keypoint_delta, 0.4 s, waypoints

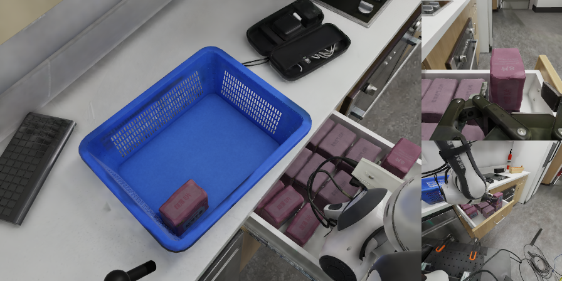R 384 837 377, 59 40 70, 77 -1 -64, 75. Camera 851, -4 87 50, 100 4 0

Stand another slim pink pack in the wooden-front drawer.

R500503510505496498498495504
